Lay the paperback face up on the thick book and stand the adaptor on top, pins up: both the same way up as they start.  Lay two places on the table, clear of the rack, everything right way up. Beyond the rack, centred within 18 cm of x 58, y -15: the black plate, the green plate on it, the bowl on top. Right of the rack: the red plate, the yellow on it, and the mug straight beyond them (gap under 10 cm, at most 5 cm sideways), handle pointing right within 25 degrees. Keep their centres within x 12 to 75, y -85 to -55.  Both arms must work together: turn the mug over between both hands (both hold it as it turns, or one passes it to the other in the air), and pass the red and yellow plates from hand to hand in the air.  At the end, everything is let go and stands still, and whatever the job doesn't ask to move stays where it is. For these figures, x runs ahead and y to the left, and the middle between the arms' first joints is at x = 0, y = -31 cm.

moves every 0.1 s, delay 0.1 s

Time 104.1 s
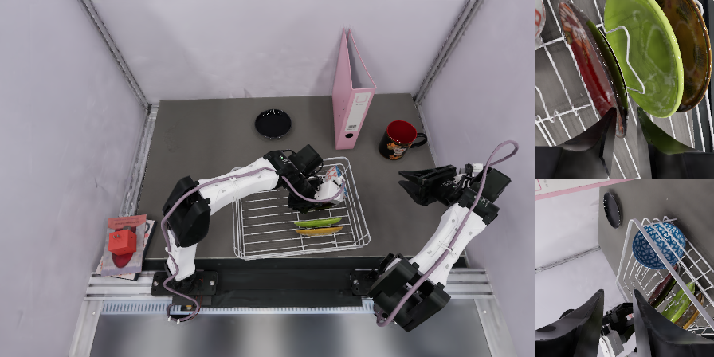C561 R585683349471549582515587453030 L522711336552584483479493402022

L499498500
L499498500
L499498500
L500498500
L499498500
L499498500
L500498499
R492499501500498501506 L499498499500500499478
R484497502500495501506 L500498500500500499478
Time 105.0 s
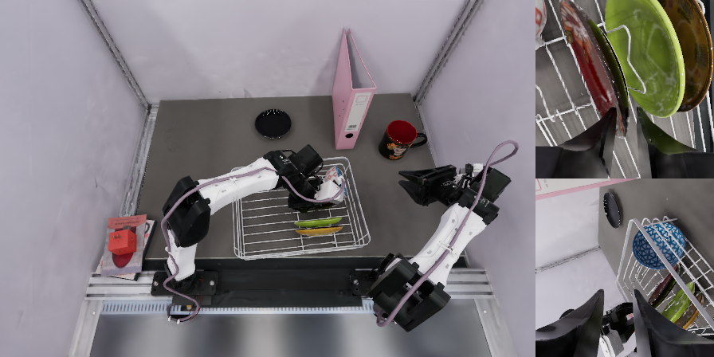C561 R585683349471549582515587453031 L522711336552584484480494402018

R465493503501489501505 L499498500500500499486
R448490503502484500500 L500498500500500499494
R444487503503484499500 L500494498500500500494
R450488503503486499500 L500491496500500500494
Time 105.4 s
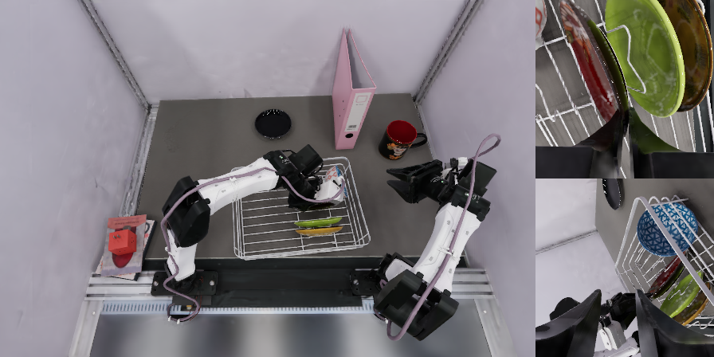C561 R574681350459549577520587456036 L522711336552584484480494402007

R468492505502492500500 L500486494
R481496506501496500500 L500480492
R493497506 L500475490
R498498505 L500470488
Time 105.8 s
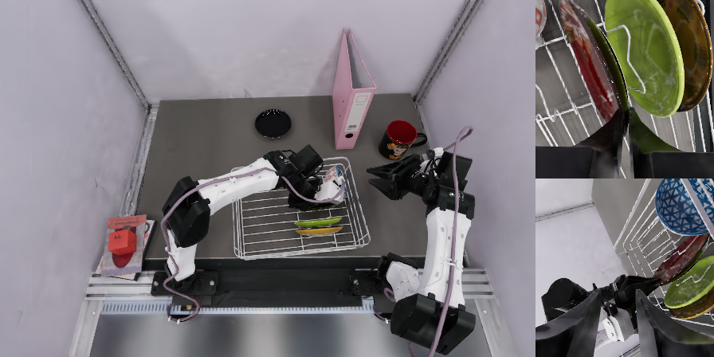C561 R561679349449548571525588459036 L522711336552584484480494402007

R501498505 L501466486
R501498504 L503463486
R501498504 L505461485500501496494
R501498504 L506460485500502495494
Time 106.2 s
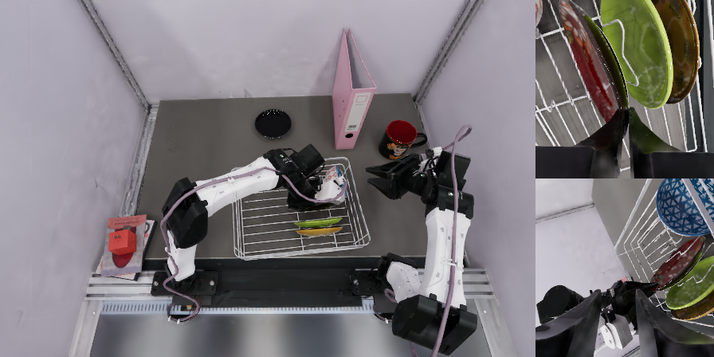C561 R561679350450548572525588458036 L521707334548586484482492402007

R500498503 L507459485500502494494
R500499502 L507459485500502494494
L507459485500502494494
L507458485500502494494
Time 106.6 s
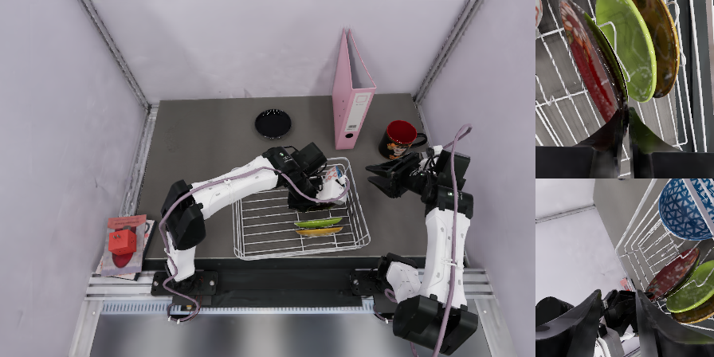C561 R561678351450547573526588460036 L521702332548586484482492402007

L506452482501503491494
L505445479501504488494
L500435480507508481494
L497426481513512474494
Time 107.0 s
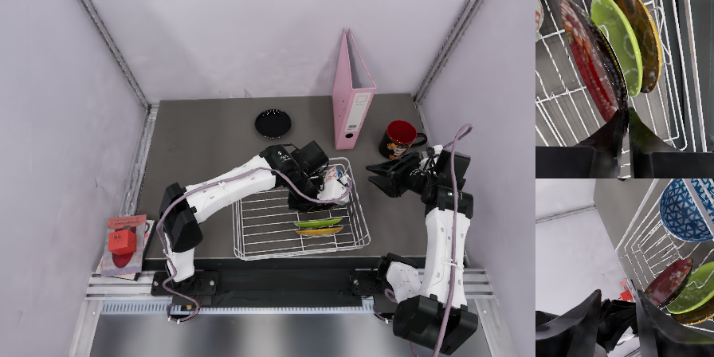C561 R561678351450547573526588460036 L521695328549586484481493402007

L497442504528515478494
L498465528541515484494
L511488554552514492494
L520503574560511497494
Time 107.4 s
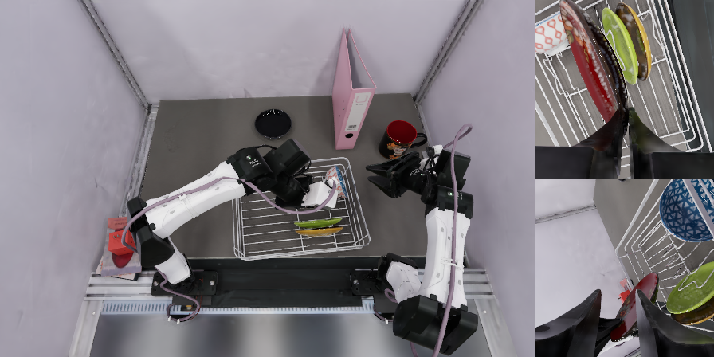C561 R561678351450547573526588460036 L515682327560580495472516405007

L532498583564509497494
L541487586568508493494
L547474581564508489494
L550468575560508487494
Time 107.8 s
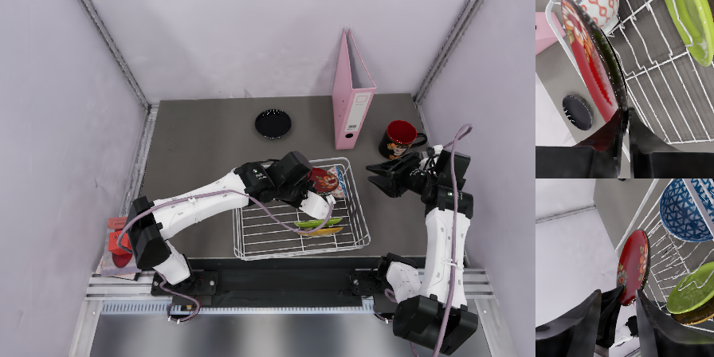C561 R561678351450547573526588461036 L517692344557578527460554426007

L545464561548506487494
L538461549539505486494
L527458536529502487494
L520459527522500488494
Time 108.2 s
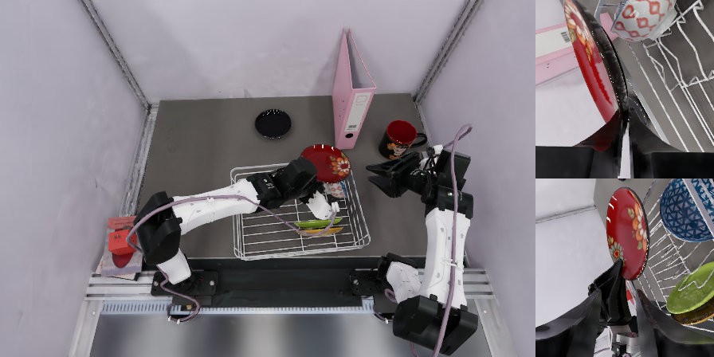C561 R561678351450547573526588461036 L525694356563564545455577454007

L515463521516499489494
L512469518513498490494
L511472516511498491495
L510473516510497491495
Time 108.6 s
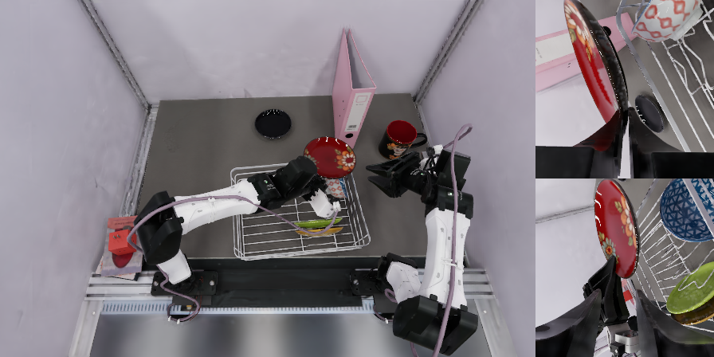C561 R561678351450547573526588461036 L528691358565558548457581461007

L509475515509497492495
L508478512507498492494
L508479509506499493495
L508480505504500493495
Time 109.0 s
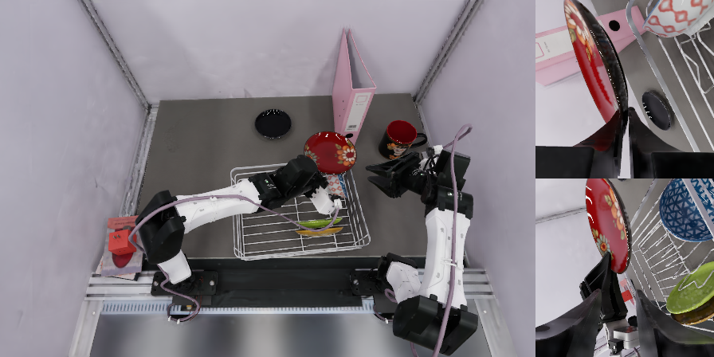C561 R561678351450547573526588460036 L528689361565554553459584465007

L507484503503500494495
L505488501501500496495
L503492500
L502497499
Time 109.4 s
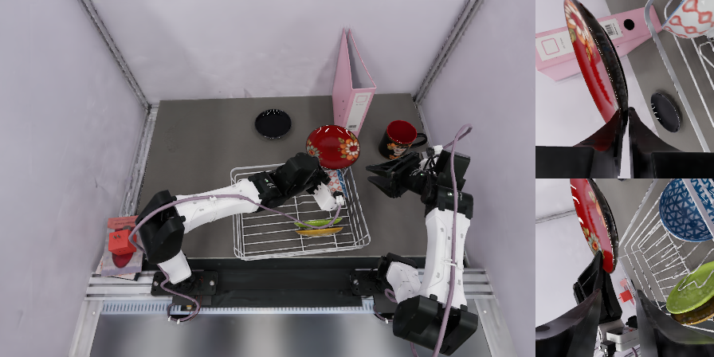C561 R561678351450547573526588460036 L530685363568549555463587468007

hold
L499504498
L499504499
L499504499
L499504499
L499504498
L499503498
L499503499
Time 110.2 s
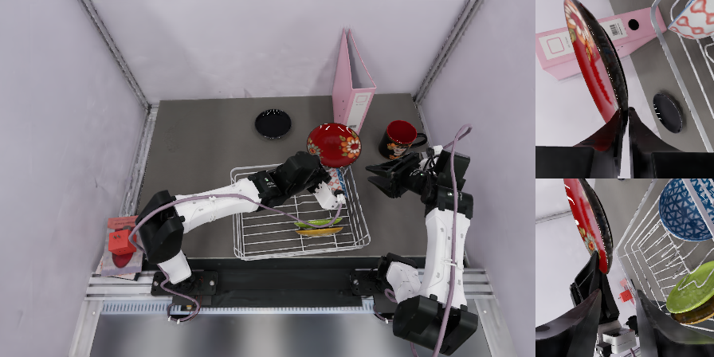C561 R561678351450547573526588460036 L530684363568548555464588468007

L499503499
R494501504 L499503499
R488503509502500500500 L499503499
R480505516503500500500
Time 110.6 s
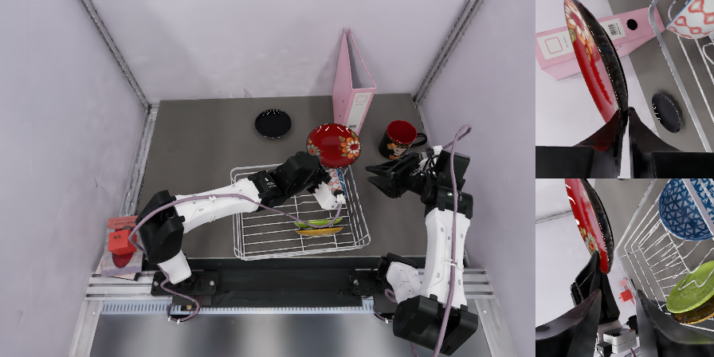C561 R561679351450548572525588459036 L530684363568549555464587467007

R477504523506502499500
R480501529507504499500
R485500532508505499500
R491500534507506499500
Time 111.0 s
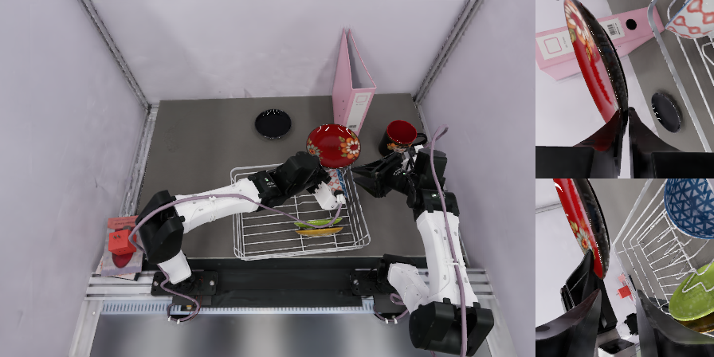C561 R552683353447548570527588460036 L530684363568549555464587467007

R493502533506506499500
R494501529505505499500
R495500525506504499500
R498496519506503499500
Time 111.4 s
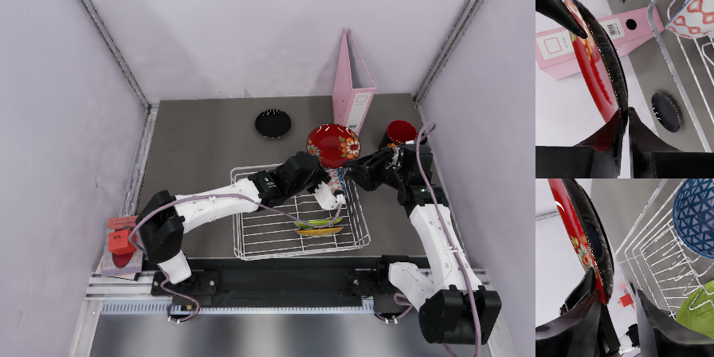C561 R548685360449547571526588460036 L530684363568549555464587467007

R500495514505503499500
R501494510505502499500
R500495509504502499500
R500495508504501499500
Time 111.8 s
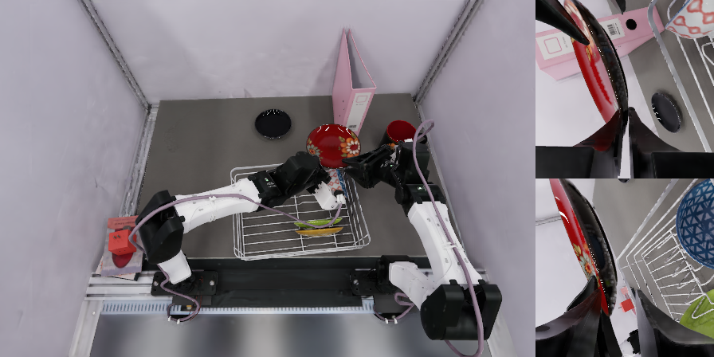C561 R548686362450547573526588461036 L530684363568549555464587467007

R500495507504501500500
R500496506503501500500
R500497505
R500499503
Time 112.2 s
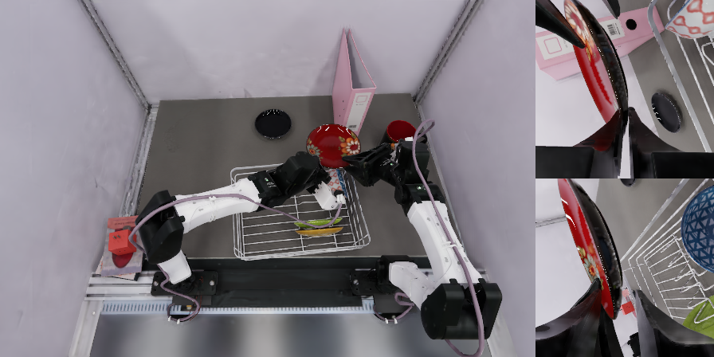C561 R548685364451545575525589463036 L530684363568549555464587467007

hold
hold
hold
hold
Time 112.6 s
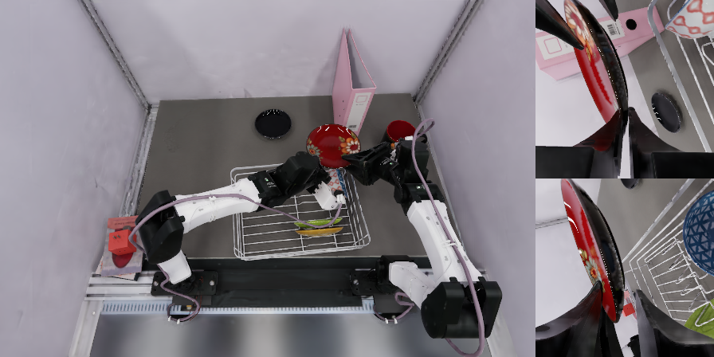C561 R548684364451544575525590464036 L530684363568549555464587467007

R500499499500500500464
R500500499500500500464
R500500499500500500475
R499497499501499501494
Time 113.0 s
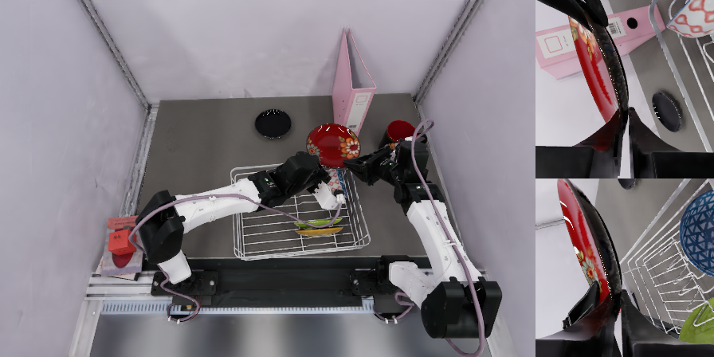C561 R549685364452545575526589463007 L530684363568548555464587467007

R499497499501499500494
R499497499501499500494
R499497499
R499497499
R499497499
R499497499
R499497500
R499497500
R499497500
R499497500
R499497500
R499497500
R499497500
R499497500
R499497500
R499497500 L500501499500501501517
R499497500 L500501500500500500517
R499497500 L494497495500500500516
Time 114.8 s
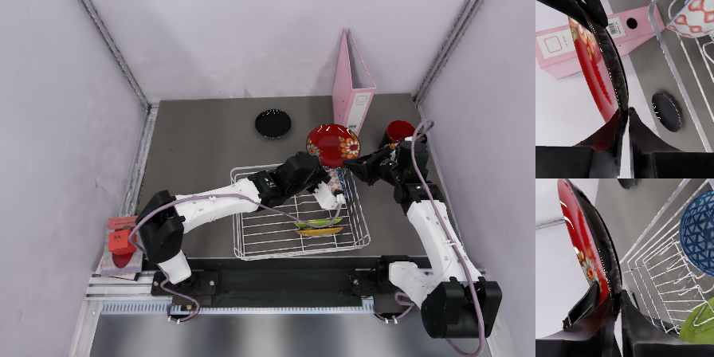C561 R549686364451546575526589462007 L530684363568549555464587467014

R500495502 L489493491
R500494503503500500494 L477486480499500501500
R500494503503500500494 L468480472498500501500
R508499502502502500494 L471495461482496504500
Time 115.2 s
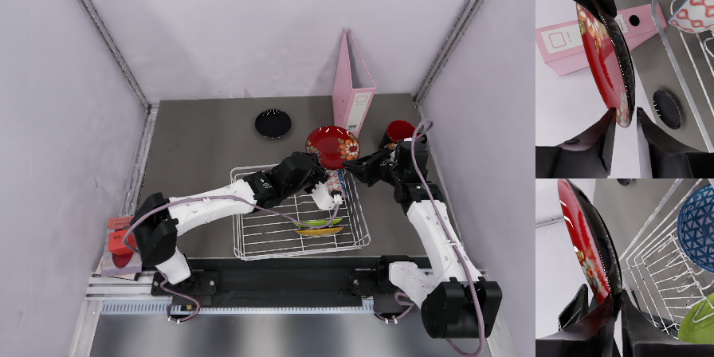C561 R548686363451546574526589461007 L527681361568547556465588468023

R516504501501504500494 L479515454466492508500
R537517498500509500494 L489539452451488512500
R556529494498514499494 L494552450443486515500
R570544489496518499494 L493563447438484518500
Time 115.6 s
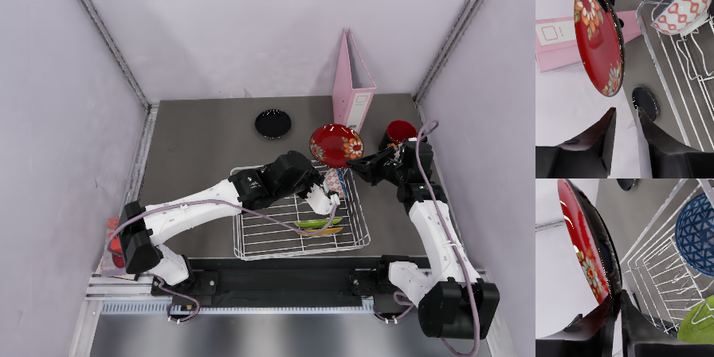C561 R554686364454545576524589462007 L523676351567558546468578447023

R573552485494518499494 L491567443435483520500
R570555482493516499494 L489561440436483520500
R569554482494515499494 L488554440437483520500
R567555481494514500494 L486543445444484518500
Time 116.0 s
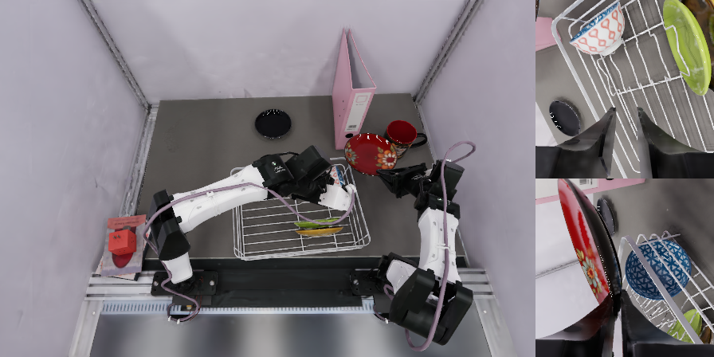C561 R579698361475549583515587453007 L525690339554583515471535411023

R566556481494514500494 L486534452451486517500
R563555480495513500494 L487524461462489514500
R559553481496512500494 L490516468471492511500
R541553484498508500494 L492509476480495508500
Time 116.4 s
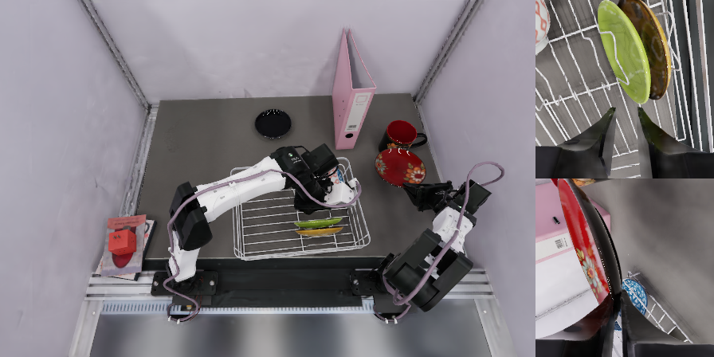C561 R603712356492556583505583445007 L524699329544589486481494402023

R524553488499504500494 L492506483486497506500
R505543492 L493504489490499506500
R496533494 L494505491492499505500
R493518495502498502494 L494505493493500505500
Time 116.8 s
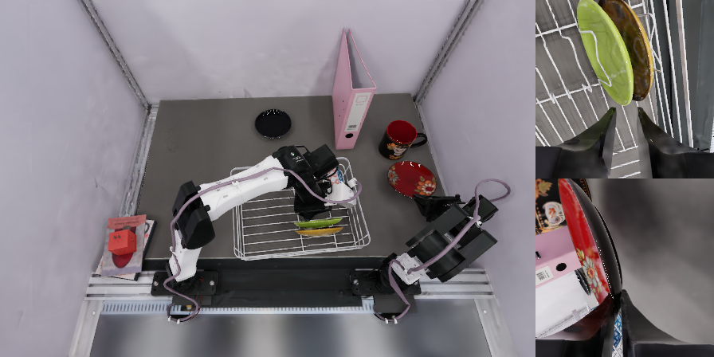C561 R614726354499558581502581442007 L524699326543588479484485402023

R492511495502499502494 L494506493494500505500
R490509494501499504494 L494506494495500505500
R488510492500499506494 L496504496497500503500
R486511491499499507494 L497501497
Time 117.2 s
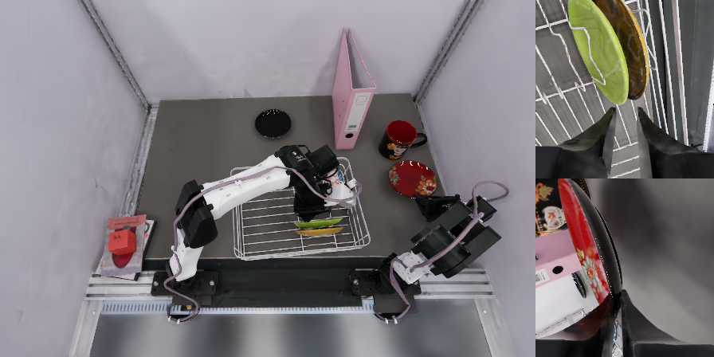C561 R616727355501556583507583444007 L523701325539589475485480403023

R486512491499499508494
R487511491498500507494
R492507494499500505494
R496502497
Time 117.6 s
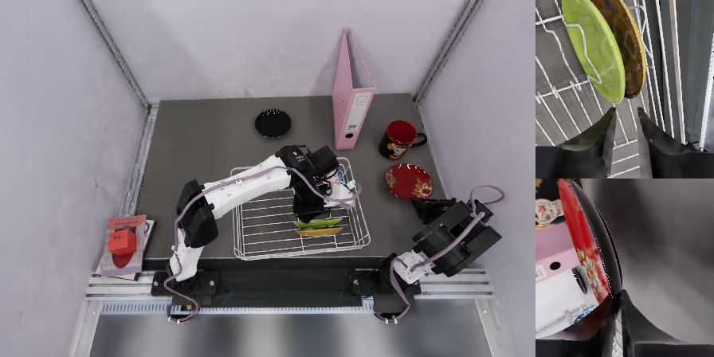C561 R613730353498557582503582444007 L522701324538589474486478404023

hold
hold
hold
hold
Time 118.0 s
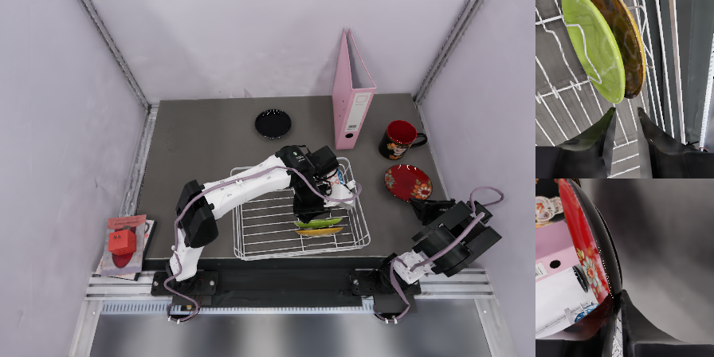C561 R612730353497556583502583444007 L522701324539589474486478403023

R499507500499501500494 L503505501
R500515501499502499494 L505510501
R500521501499502498494 L507516501
R502525502499502497494 L508522500
R506519504499503496494 L508523499500499501500
R509514506500502494494 L508522498
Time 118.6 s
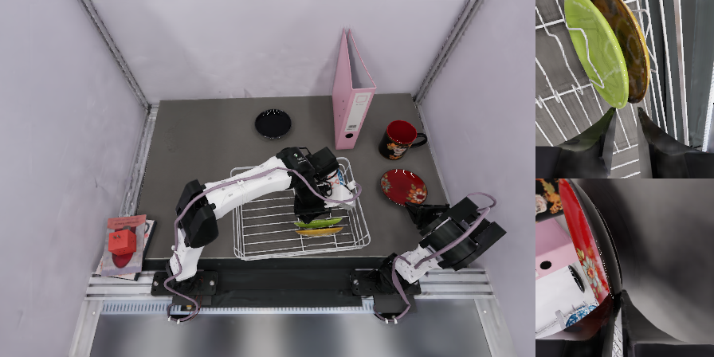C561 R610736351496557582500582443007 L523703325540588475486479403023

R509507506500502494494 L508522497
R508505504500502495494 L508523496
R506504503499503496494 L508523495
R505504502498503497494 L508522494
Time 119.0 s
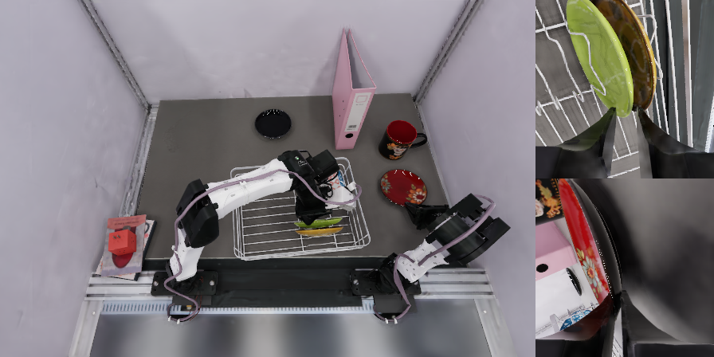C561 R611738352497556583502583444007 L525706325541588475487479403023

R504504502498503498494 L506518495
R504503502498502498494 L504515496
R504503501498502498494 L503513497
R503503500 L502513496
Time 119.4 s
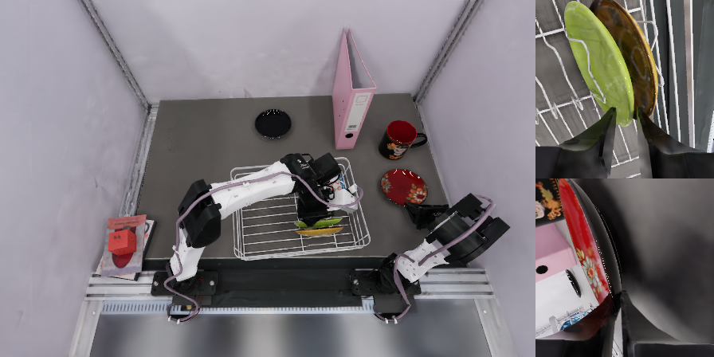C561 R612738353499556583503583444007 L526708324541588475487479403023

R503503500 L501513496
R502503499 L501513496
R501503499 L501511497
R501503498 L501508499
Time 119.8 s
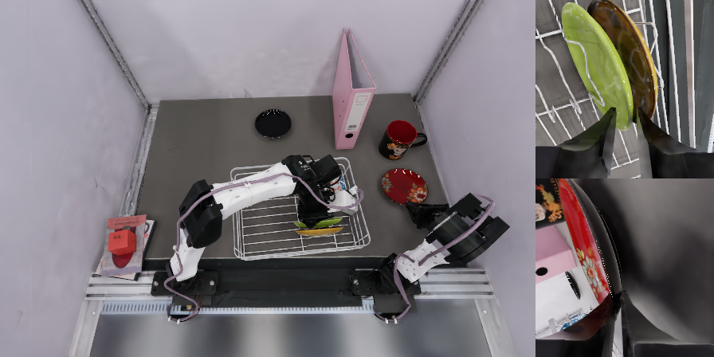C561 R612738353500556583503583444007 L526710324540588475487478403023

R501503498 L500503501
R501503498 L499500502
R501503498 L499499502
R501503498 L499499501
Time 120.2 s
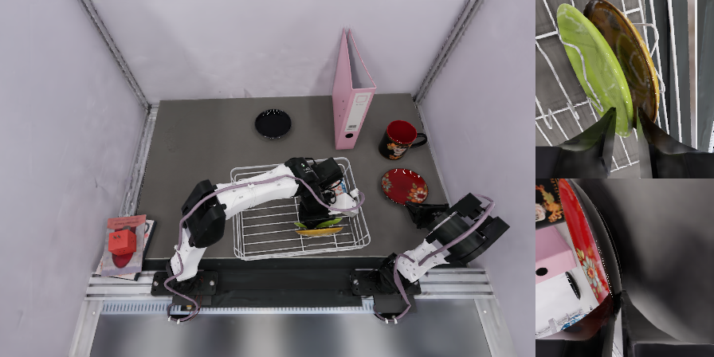C561 R612738353500556583503583444007 L527712323539589474487478403023

R500503498 L499498501
R500503498
R500502499
R500502499
R500502499
R500502499
R500502499
R500502499
R500502499
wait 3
R500501499499500500516 L499498498500500500478
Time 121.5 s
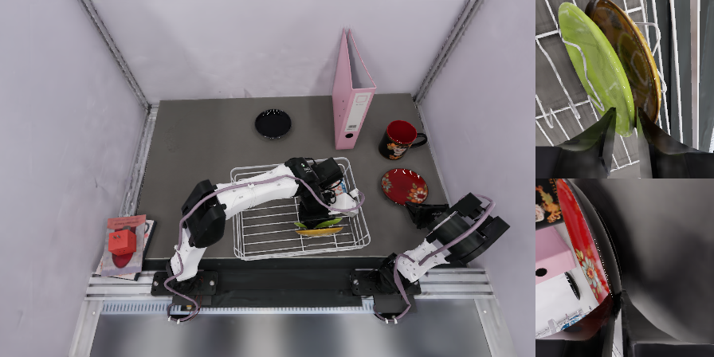C561 R612738353500556583503583444007 L526712323539589475487479403023

R500501499499500500516 L499498496500500500478
R500495493500500501514 L499498496500500500486
R498487489502498500500 L500498496500500499494
R497479477502498500500 L500495494500500499494
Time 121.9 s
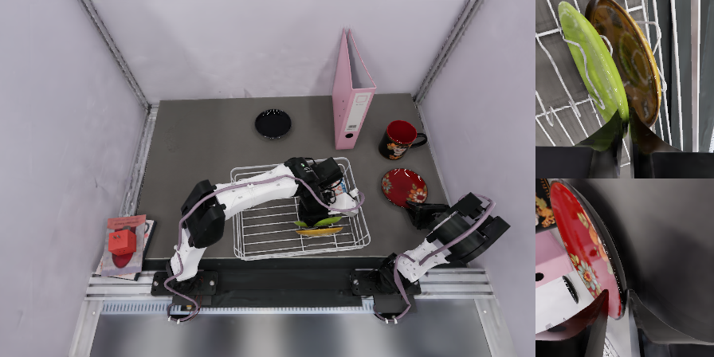C561 R613740352502559581501581441021 L526712324539589476487479403007

R497471468503497499500 L500491493500500499494
R488455472505493500500 L500485490
R477445478506489502500 L500478488
R461432496508483504500 L501472486
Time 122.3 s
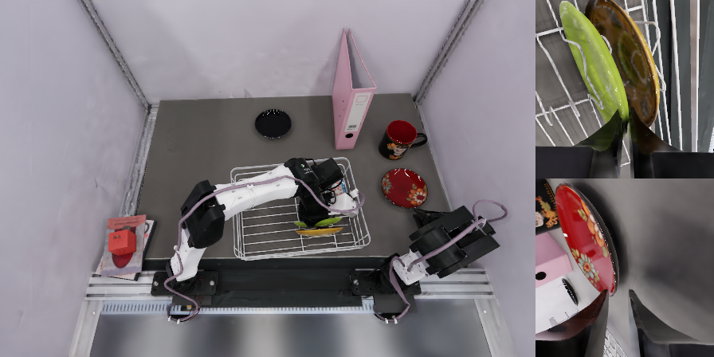C561 R616733342507561579501579439021 L526712323538589476487480403007

R450424507509480506500 L502465486
R441421513509479509500 L503461484
R437420515509479511500 L503460483499501497494
R439423513508481512500 L502460483498501497494
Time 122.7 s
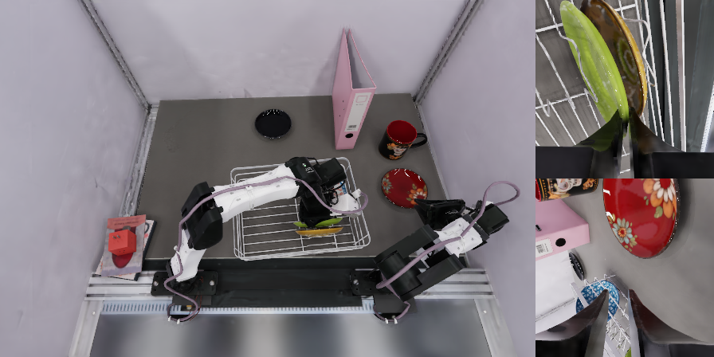C561 R607713344496558581512581443021 L526707321536590477488480403007

R443425511507483512500 L502460483498501497494
R450434508506486512500 L502461483498501497494
R457442506506488511500 L501463483498501497494
R466456503505491510500 L500457482499502493494
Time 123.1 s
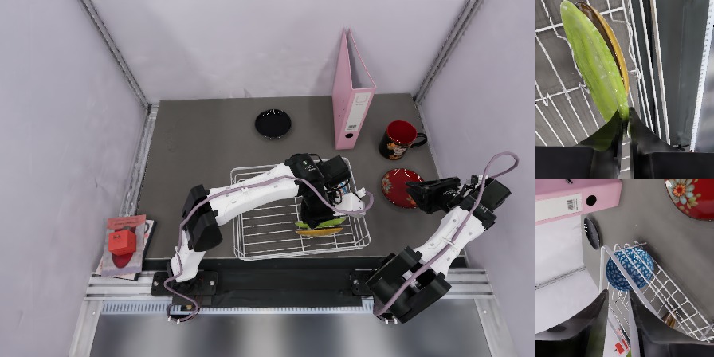C561 R594693348482555582518583448021 L526699318536590477488480403007

R473466502505493509500 L499452480499503490494
R480475501505495508500 L493442487503507482494
R485480501506496506500 L488430496507511473494
R488482501507496505500 L483443525513513473494
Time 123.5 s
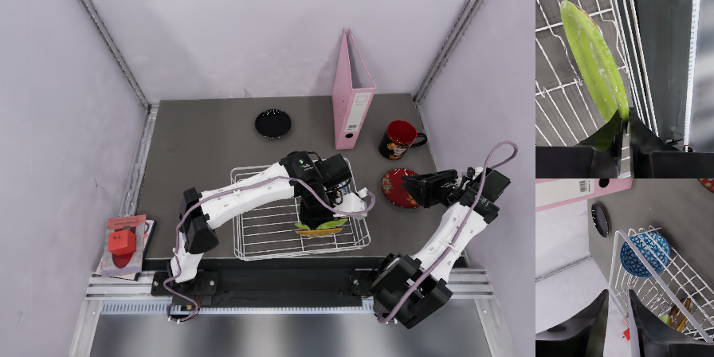C561 R589687349476555580516584447021 L525690315540589477485482403007

R489482501507495504500 L481464552518514477494
R489482502508495503500 L484490579522512484494
R489482502508495503500 L489508590524512490494
R491484502507496502500 L490513588525513492494
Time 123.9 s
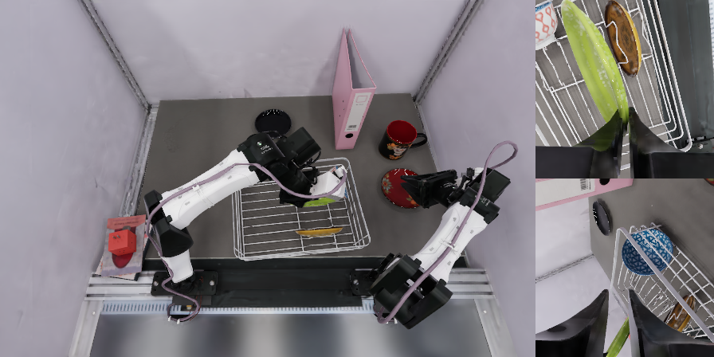C561 R588686349475554580514584448021 L515679328554583486476499403007

R493487502506497502500 L492513588526513494494
R496491502504498501500 L492517589527512496494
R498496502503498501500 L492520591528510498494
L491523593529507499494
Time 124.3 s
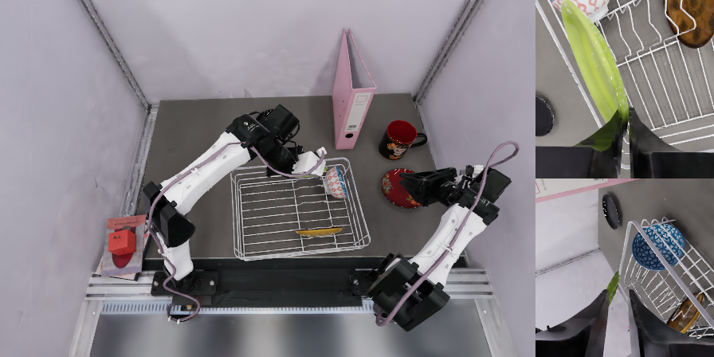C561 R585683349471550582514587452021 L508683352555583499470519406007

L489525595530505500494
R502501501 L489526595531504501494
R502502500 L489527596531502502494
R502503500 L489528597532501503494
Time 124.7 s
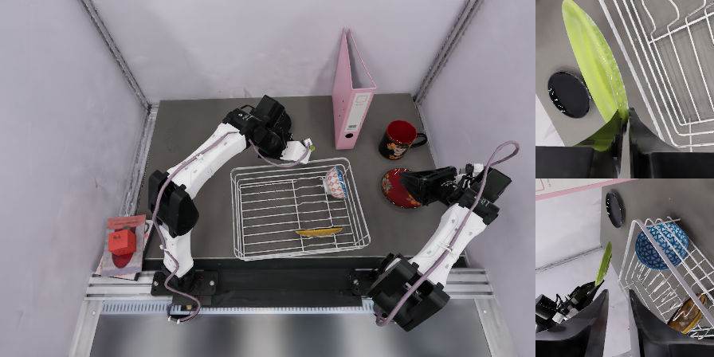C561 R585682349471548583514588454021 L501693376552584515467536413007

R502503500 L488528598533500503494
R502503500 L487527598535499503494
R501503500 L485525598536499503495
R501502499 L485522597536499502494
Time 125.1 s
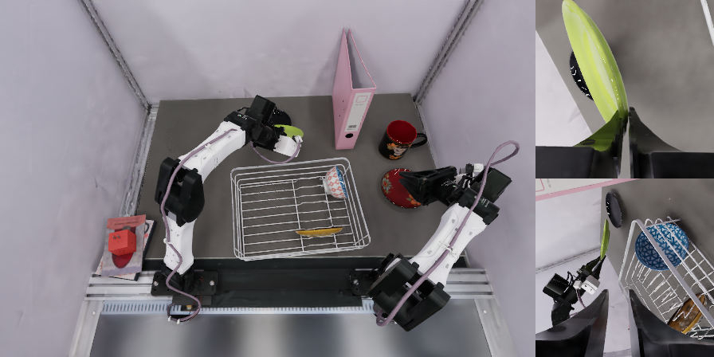C561 R585682349471548583514588454021 L495707399547582534466552422007

R501502499 L486519596536500502495
R501502499 L491520579531501501495
L495521561526502500495
L501512541520502499495
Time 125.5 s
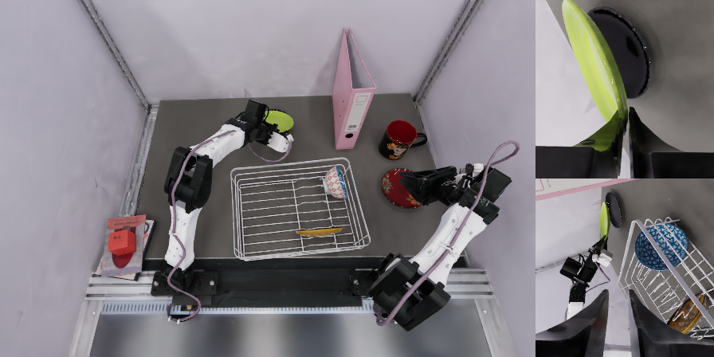C561 R585682349470548583515588454021 L488721421542575551464565434007

L505504528516502498495
L508492522514501497495
L507486519513501497495
L505486517511501497495
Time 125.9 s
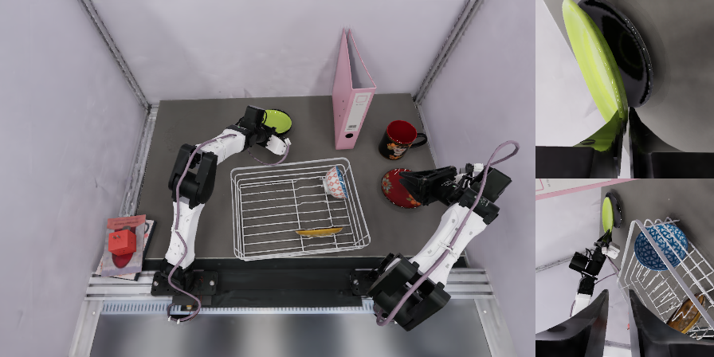C561 R585682349470548583515588454021 L488727425543572555463569438007

L505488515510501498495
L504490514509500498495
L504490513508500498495
L503491512507500498495
